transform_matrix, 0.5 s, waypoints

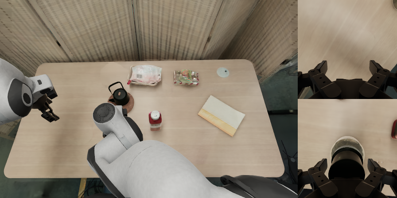R 343 132 104, 0 0 -100, 16 -99 0, 82. L 419 427 220, 0 -1 -100, -81 -59 1, 85. Camera 177 -23 901, 42 5 -91, 5 -100 -3
right matrix: 0.987 0.160 -0.004 0.343 0.160 -0.987 -0.003 0.132 -0.004 0.002 -1.000 0.104; gripper: 0.082
left matrix: 0.590 -0.807 -0.002 0.419 -0.807 -0.590 -0.007 0.427 0.004 0.006 -1.000 0.220; gripper: 0.085

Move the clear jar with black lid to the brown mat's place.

right matrix: 0.987 0.161 -0.004 0.343 0.161 -0.987 -0.002 0.131 -0.004 0.001 -1.000 0.104; gripper: 0.028
left matrix: 0.590 -0.808 -0.002 0.419 -0.808 -0.590 -0.006 0.427 0.004 0.006 -1.000 0.220
